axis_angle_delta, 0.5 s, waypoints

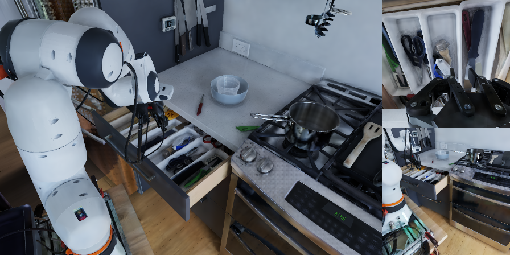R 375 355 -13, 16 -2 -99, -12 99 -4, 33. Camera 77 -434 720, 37 65 -66, 87 -49 -1

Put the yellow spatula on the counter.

position: -6.0 14.0 -3.1; rotation: 0.33 0.21 -0.92 6.4
